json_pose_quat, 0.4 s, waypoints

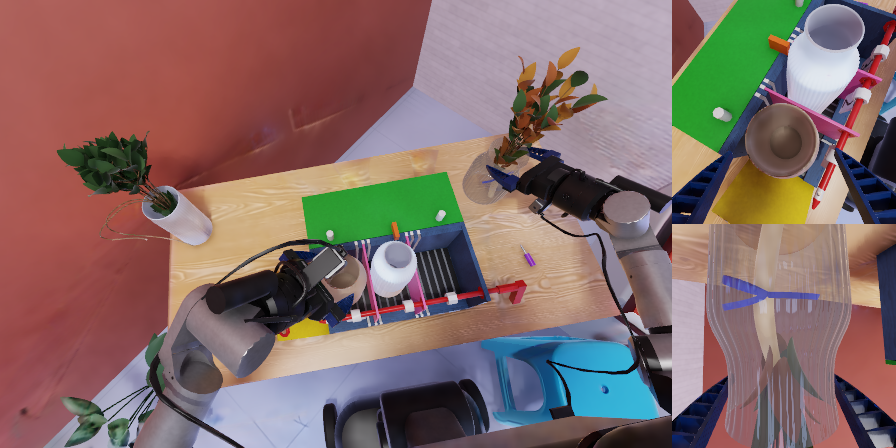R 576 -341 170, 83 33 -44, -36 93 1, 96. L 342 154 246, 30 -53 -79, -88 -48 -1, 101. Camera 199 138 895, 37 -2 -93, -19 -98 -5
{"right": {"position": [0.576, -0.341, 0.170], "rotation": [0.518, -0.154, 0.836, 0.100], "gripper": 0.096}, "left": {"position": [0.342, 0.154, 0.246], "rotation": [0.160, 0.814, -0.484, 0.278], "gripper": 0.101}}

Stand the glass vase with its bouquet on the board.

{"right": {"position": [0.577, -0.341, 0.176], "gripper": 0.055}, "left": {"gripper": 0.102}}
